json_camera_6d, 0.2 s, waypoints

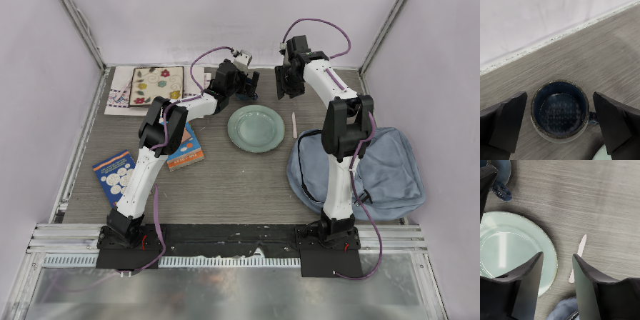R 167 -241 986, -12 -3 99, 99 -12 12, 41. L 21 -318 1062, 47 -61 64, 87 45 -21, 87. Camera 863, 2 -47 -88
{"right": {"position": [0.167, -0.241, 0.986], "rotation": [-0.119, -0.992, -0.044, 0.985, -0.123, 0.118], "gripper": 0.041}, "left": {"position": [0.021, -0.318, 1.062], "rotation": [0.156, -0.656, -0.738, 0.868, 0.448, -0.215], "gripper": 0.087}}

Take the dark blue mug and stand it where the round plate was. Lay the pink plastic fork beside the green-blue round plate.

{"right": {"position": [0.122, -0.263, 1.001], "rotation": [-0.116, -0.981, -0.153, 0.969, -0.145, 0.197], "gripper": 0.042}, "left": {"position": [-0.014, -0.326, 1.024], "rotation": [0.179, -0.687, -0.705, 0.866, 0.450, -0.219], "gripper": 0.088}}
